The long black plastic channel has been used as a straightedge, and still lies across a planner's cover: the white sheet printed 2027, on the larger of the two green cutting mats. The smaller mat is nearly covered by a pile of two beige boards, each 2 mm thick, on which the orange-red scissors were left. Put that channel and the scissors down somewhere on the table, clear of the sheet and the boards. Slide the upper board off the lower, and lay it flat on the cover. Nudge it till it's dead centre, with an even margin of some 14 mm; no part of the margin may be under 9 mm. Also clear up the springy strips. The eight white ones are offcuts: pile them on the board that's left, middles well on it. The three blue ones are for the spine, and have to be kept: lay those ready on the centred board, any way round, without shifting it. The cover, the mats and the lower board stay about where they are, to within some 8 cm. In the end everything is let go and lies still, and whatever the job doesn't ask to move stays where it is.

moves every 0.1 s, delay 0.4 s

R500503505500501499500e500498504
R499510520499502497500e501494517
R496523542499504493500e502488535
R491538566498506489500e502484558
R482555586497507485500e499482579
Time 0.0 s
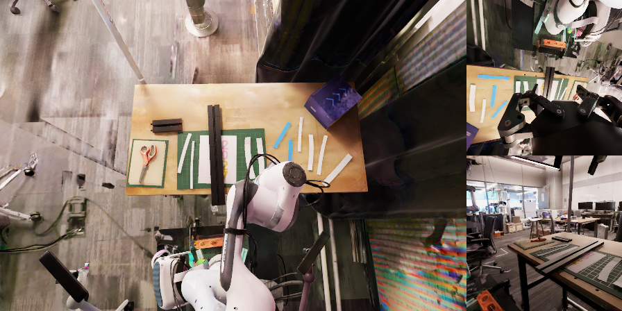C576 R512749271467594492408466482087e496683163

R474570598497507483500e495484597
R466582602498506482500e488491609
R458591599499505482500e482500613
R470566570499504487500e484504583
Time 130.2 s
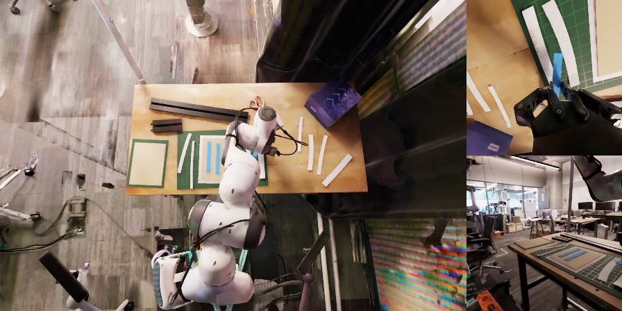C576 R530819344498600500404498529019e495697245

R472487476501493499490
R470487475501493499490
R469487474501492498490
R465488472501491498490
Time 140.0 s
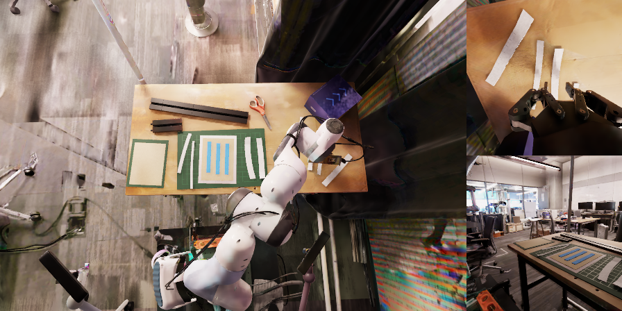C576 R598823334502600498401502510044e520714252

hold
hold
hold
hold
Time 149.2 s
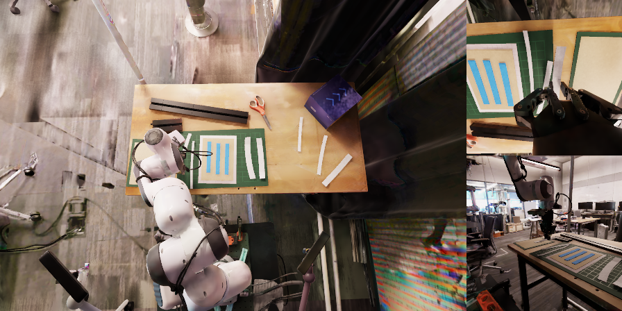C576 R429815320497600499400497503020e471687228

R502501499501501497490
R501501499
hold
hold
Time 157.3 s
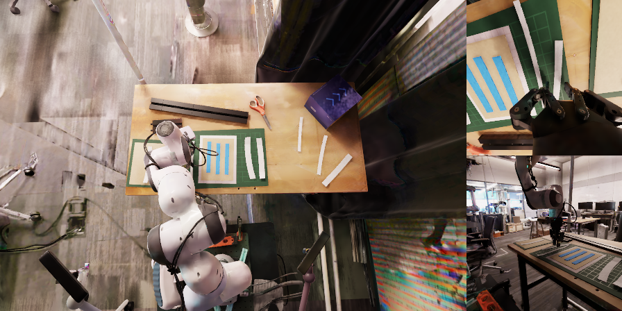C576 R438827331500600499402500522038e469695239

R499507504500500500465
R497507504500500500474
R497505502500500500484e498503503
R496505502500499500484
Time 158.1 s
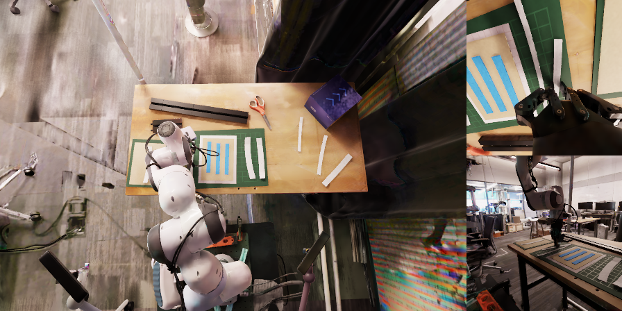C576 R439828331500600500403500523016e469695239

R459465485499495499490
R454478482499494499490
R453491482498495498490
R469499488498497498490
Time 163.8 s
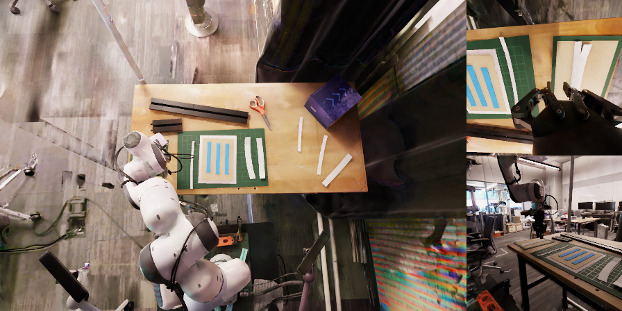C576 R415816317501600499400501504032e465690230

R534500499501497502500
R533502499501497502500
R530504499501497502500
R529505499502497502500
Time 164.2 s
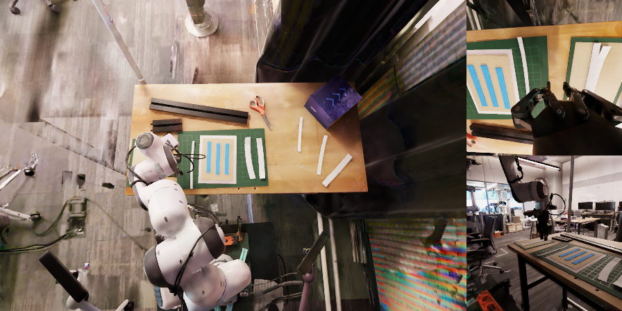C576 R427817316502600499400502503032e470688228

R528505499502497502500
R523504500502497502500
R519504500501497502500
R514505501501498502500
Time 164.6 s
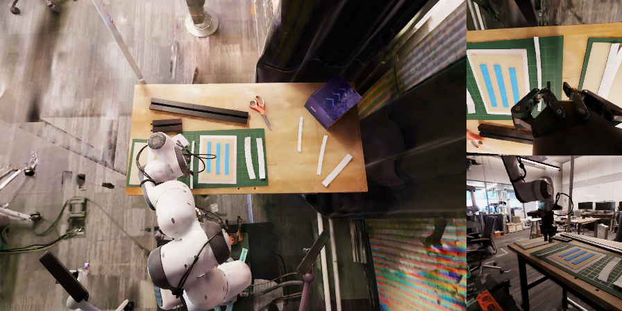C576 R437817316502600499400502502032e473686226

R512505502502498502500
R510506502502498502500
R510506502502498502500
R510506502501498502500
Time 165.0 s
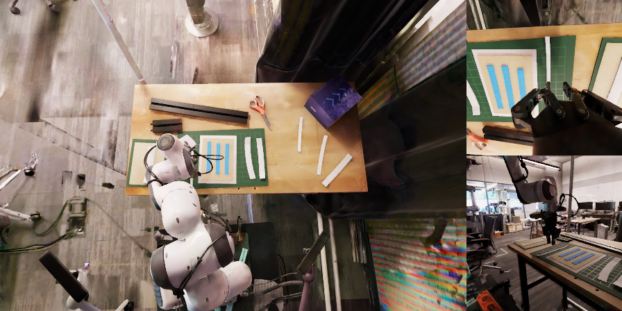C576 R444819316502600499400502502032e475685226

R510505503501498502500
R507503503501498502500
R505502504501498502500
R503502504502498502500
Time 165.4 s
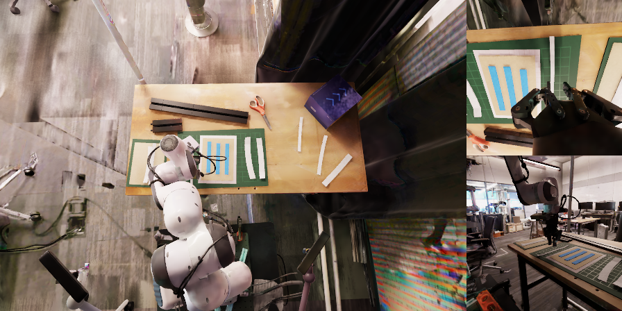C576 R446821315502600499400502502032e475685226

R502502504502498502500
R502502504501498502500
R502501503501498502500
R502501503
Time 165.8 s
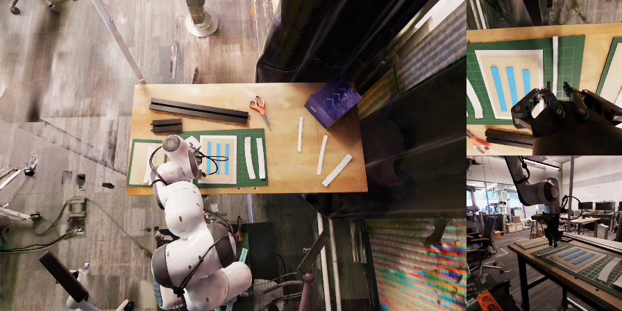C576 R448821315502600499400502502032e476685226

R500501502
hold
hold
hold
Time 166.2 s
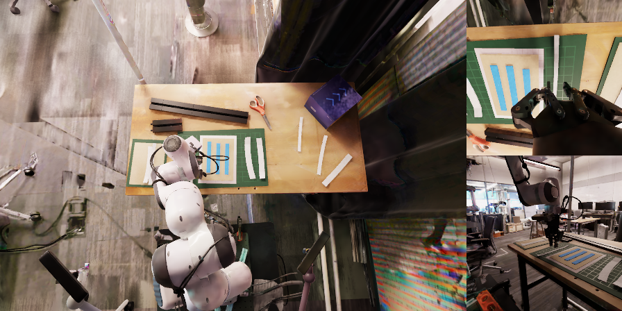C576 R448821316501600500400501501032e476685226

hold
hold
R499508500
R498515500
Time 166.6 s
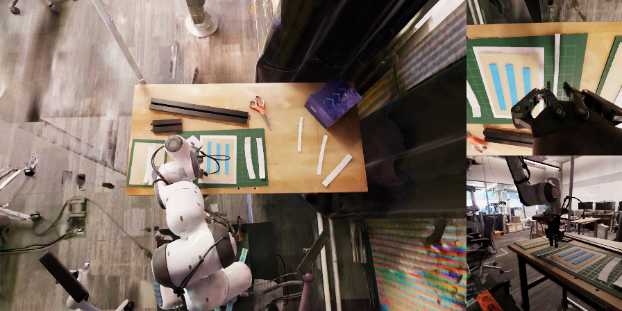C576 R448821316500600500400500500032e476685226

R498518501
R498518501
R498515502
R498512502
R498510502
R498509502
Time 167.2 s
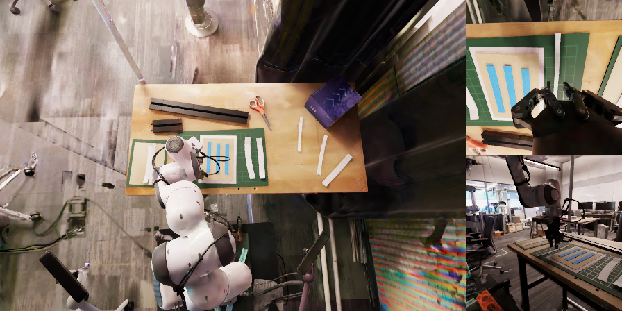C576 R448824316500600500400500500032e475686227

R498508502
R498508502
R498506502500500500468
R498505502500500500468
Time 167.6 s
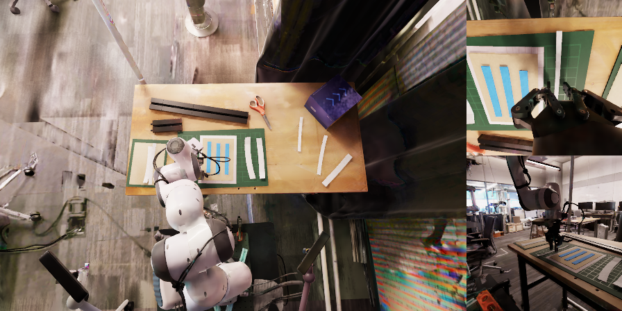C576 R448827316500600500400500500032e474687229

R498506501500499500471
R495507500500499500481
R493507499500499500490
R494507499500499500490
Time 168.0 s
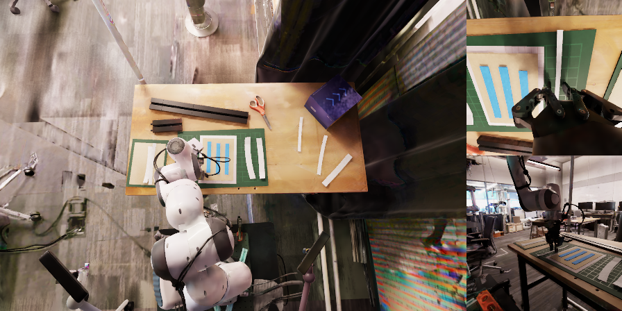C576 R449828316500600500400500500024e474688230

R494493499500499500490
R494480499
R482466500
R472453500
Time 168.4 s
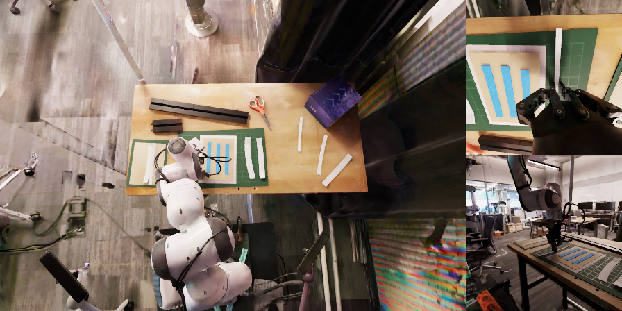C576 R450828317500600500400500500010e475687230

R462458500499502499490
R456468499498503499490
R457481499498504499490
R457490500498504498490
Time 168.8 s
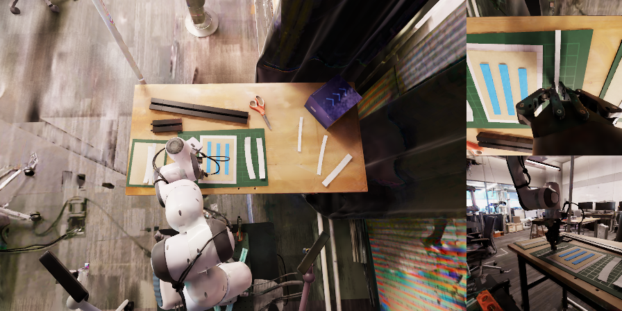C576 R446825317499600501400499498010e474687229

R457494503498505498490
R458496505498505498490
R457497506498505498490
R457496507498505497490
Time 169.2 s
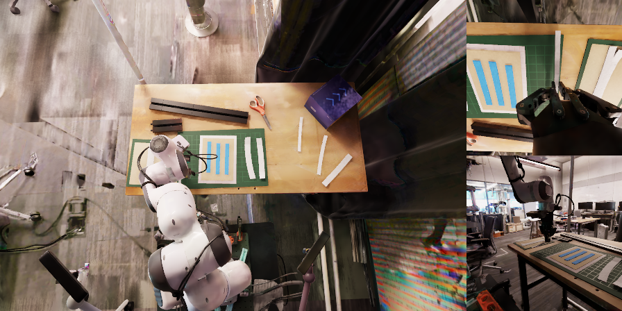C576 R433817316498600502400498497010e473686225

R458496507498505497490
R457496508498505497490
R456496508498504497490
R458496508498504497490
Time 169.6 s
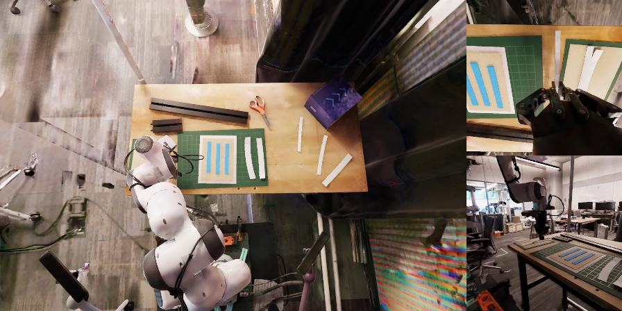C576 R419816315497600502400497498010e468687227

R458498508499504497490
R461499508499505497490
R465500508499505496490
R475499508499504496490
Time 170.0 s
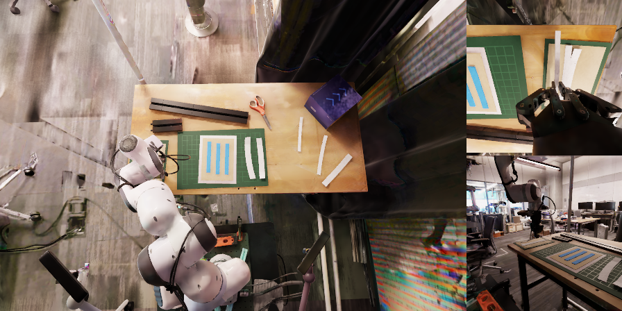C576 R405816315497600501400497499010e463691230

R485504508499504496490
R494508508499504496490
R499510508499504496490
R500508507500503496490
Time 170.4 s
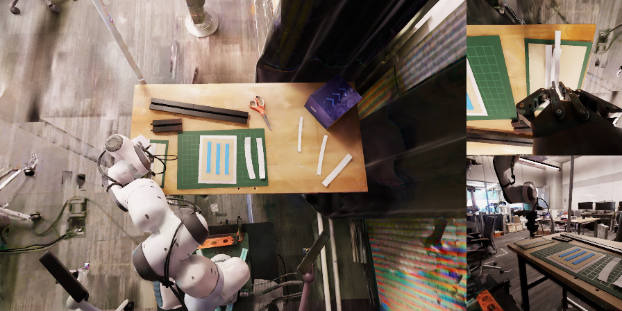C576 R392817315496600501400496500010e458695233

R500506506500503497490
R501505506501503497490
R501502506501503497490
R502501507501503497490
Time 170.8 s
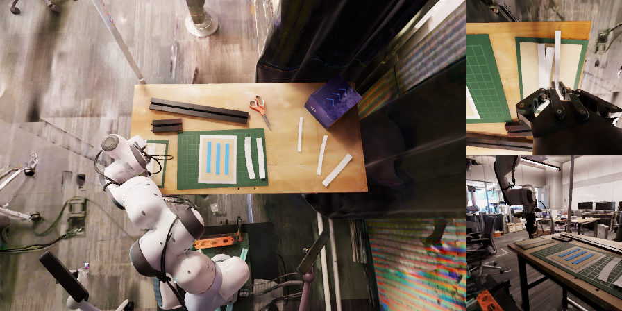C576 R388821316497600500400497501010e455698235

R502501507502503498490
R502501507502503498490
R503501506502503498490
R503499505502503497490
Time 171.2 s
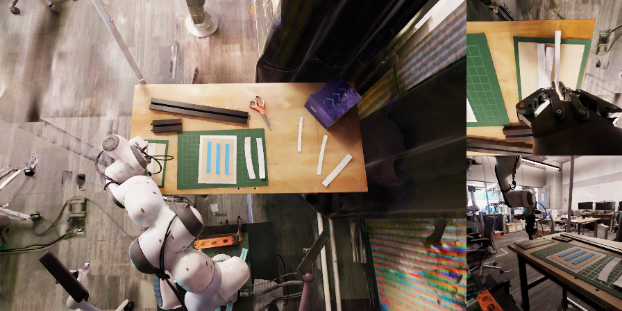C576 R388824315498600498400498501010e454699237

R503498505502503497490
R503496505502503497490
R504496506502503498490
R504496506502503498490
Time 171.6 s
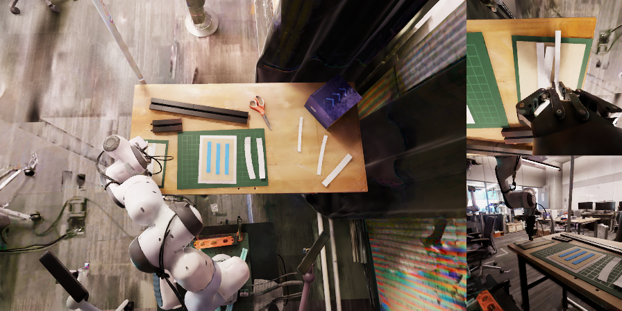C576 R388825316498600499400498501010e453700237

R504496506502503498490
R504496506501502498490
R503496505
R503497503
R503498501
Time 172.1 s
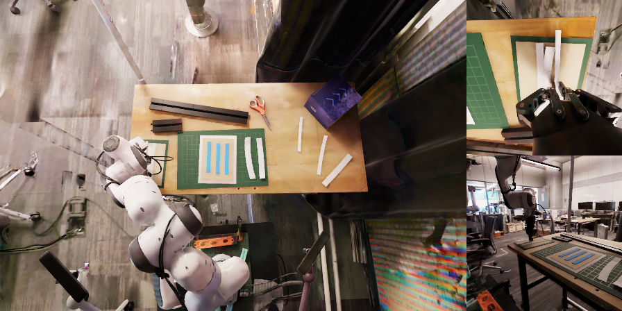C576 R388825316498600499400498502010e453700237

R503499500
R502500499
hold
hold
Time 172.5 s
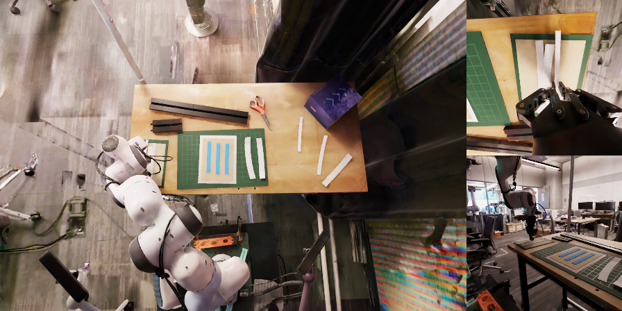C576 R388824317499600501400499503010e453700237

hold
hold
hold
R499500500500500500514
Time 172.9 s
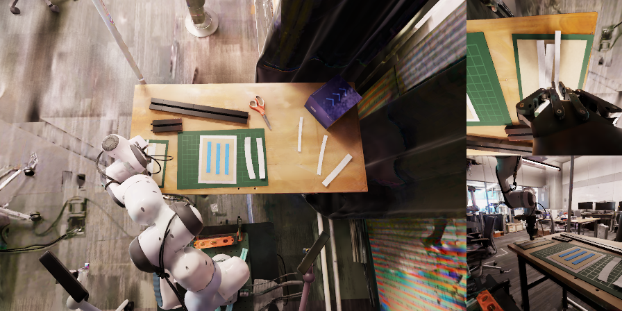C576 R389824317499600500400499504010e453700237

R499500500500500500511
R499500500500500500511
hold
R505487500500500500515
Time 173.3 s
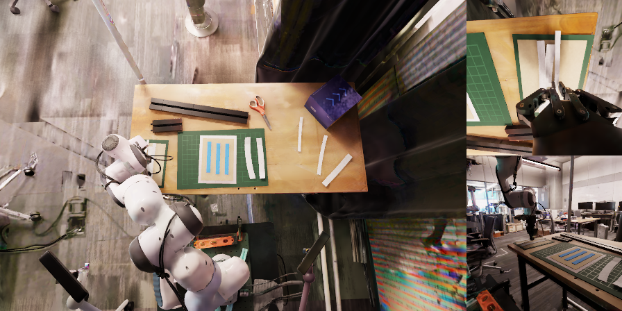C576 R389824317500600500400500504010e453700237

R510474501500500500515
R524473504500500500513
R538476506
R549484506
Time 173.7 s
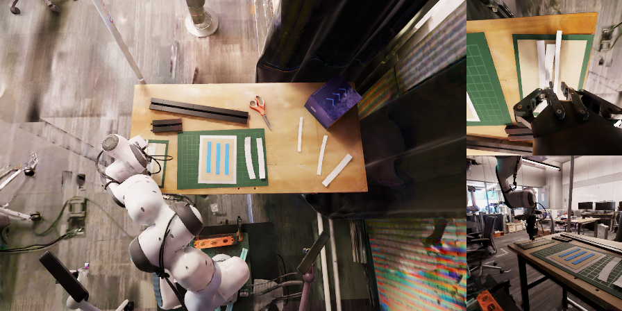C576 R389824317500600500400500504022e454700237

R541491500
R542495497
R542496496
R547496497501499501500
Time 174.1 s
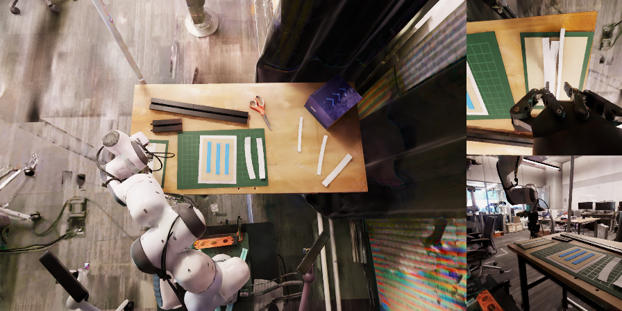C576 R394819320500600500400500505036e456698236

R537496497
R538495498502499502500
R540496499502498503500
R546496500502498503500
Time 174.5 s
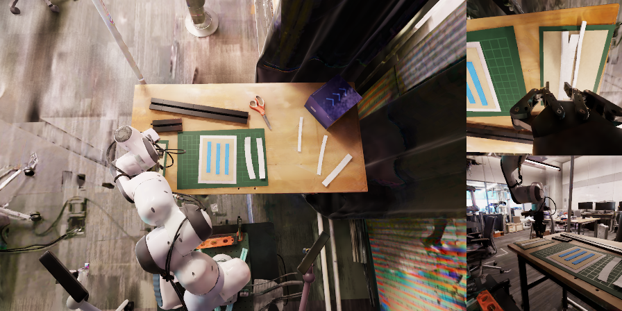C576 R406818323502600499400502506036e460695236

R536496499502498503500
R537496499502498503500
R538496499502498503500
R543496500502498503500
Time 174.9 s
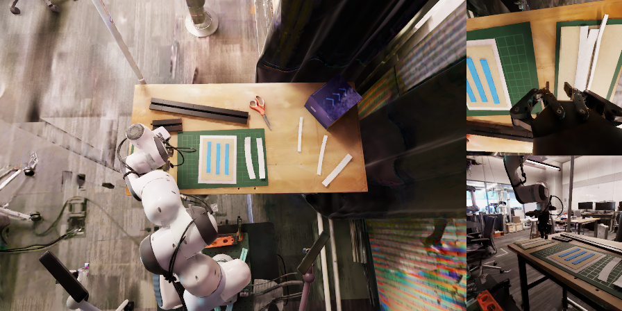C576 R417818325502600499400503507036e464693235

R534496499501499503500
R535496499502499504500
R536496499502499504500
R541496500502499504500
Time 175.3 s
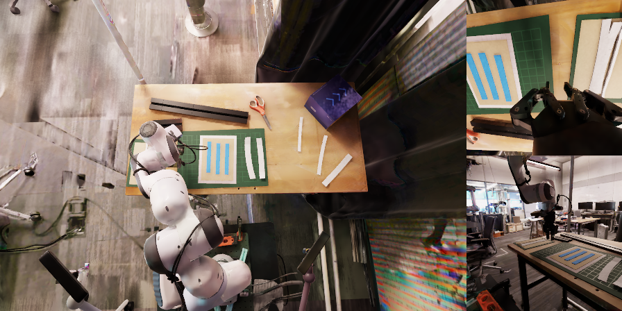C576 R429818328503600499400503507036e468692235

R532496498502499504500
R533496499502499504500
R534496500502498504500
R539497501502499504500
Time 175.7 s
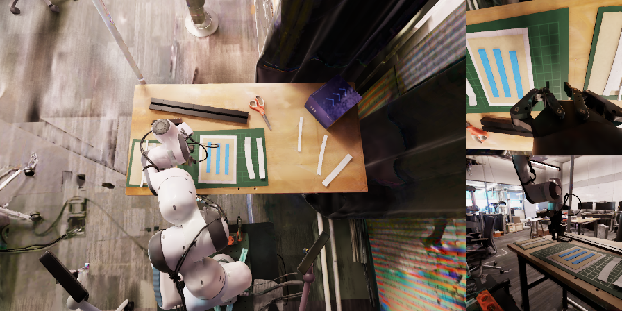C576 R441818330503600499400503507036e471691235

R530497500502499504500
R532497500502499504500
R534497500502499504500
R539497502502499504500
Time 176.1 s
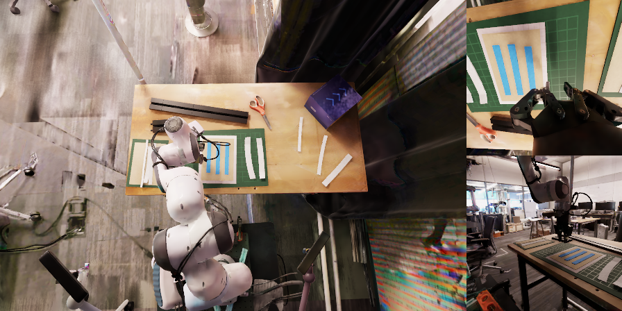C576 R452818332503600498400503507036e474690235

R530497500503499504500
R532497501503499504500
R533497502503499504500
R539497503503499503500
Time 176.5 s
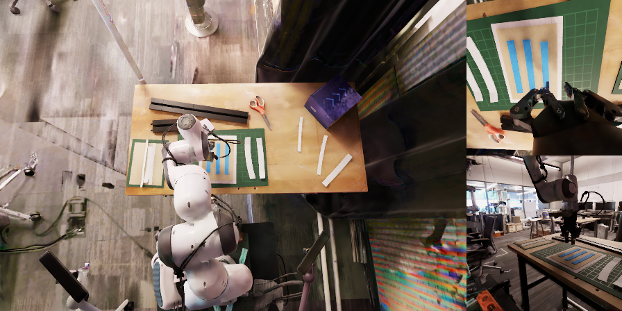C576 R464818334503600498400503508036e477690236

R530497502503499503500
R531498504503499503500
R532498506502499504500
R538498508502499504500
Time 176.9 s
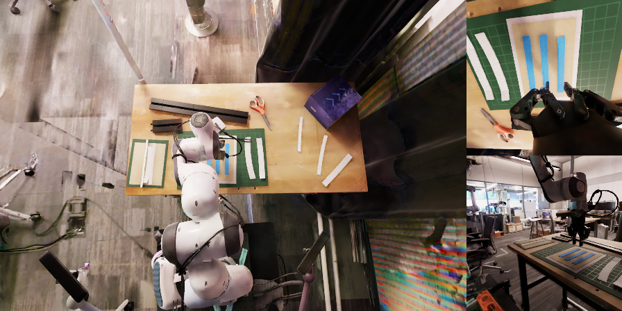C576 R475818336503600498400503509036e480690236

R530498508503499503500
R532500509502499503500
R533501511502498503500
R539502513502498503500
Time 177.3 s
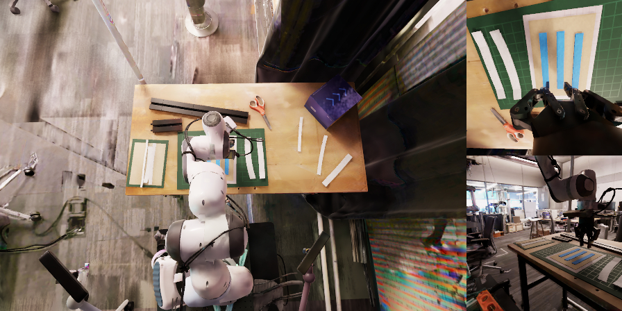C576 R486817337502600498400502509036e483690237

R530502511502499502500
R532502511
R534502511
R539501512501499503500
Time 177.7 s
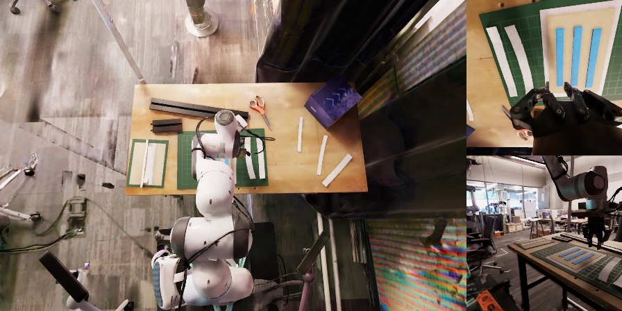C576 R497817339502600499400502509036e486691238

R531501510501499503500
R533501510
R535501511
R540501512
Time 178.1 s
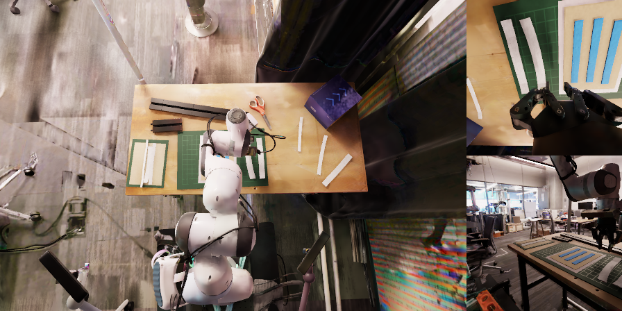C576 R509817341502600499400502510036e489692240

R531501510
R532501511
R534501512
R540501513501499502500
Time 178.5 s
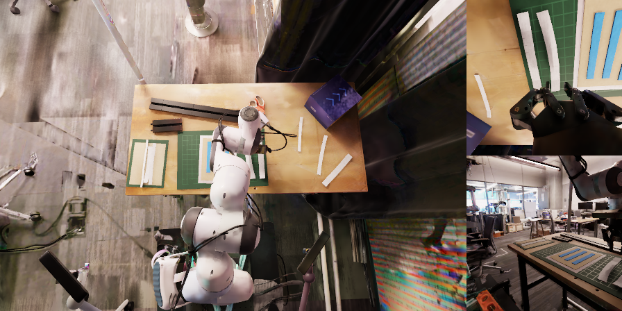C576 R520817344502600499401502510036e492694242

R531501511
R534502511
R535501512
R541501513
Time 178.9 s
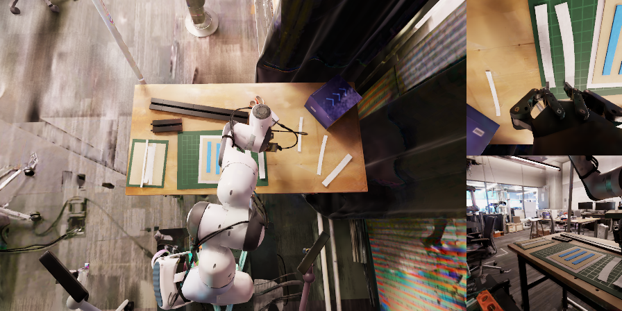C576 R531817346502600499401502510036e495697245

R532501512
R534501512501500502500
R536502513
R541501515
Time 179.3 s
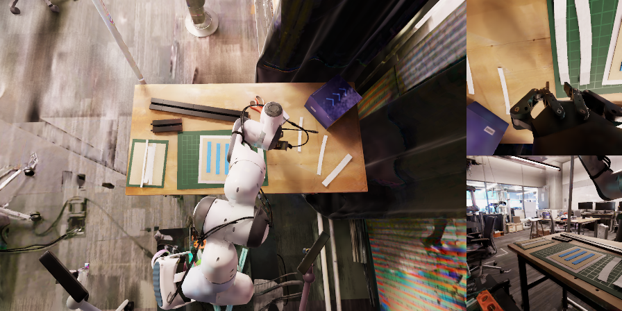C576 R542817348502600499401502511036e499700248

R532501513502499503500
R534502513502499503500
R536502514502498502500
R542501515502498502500
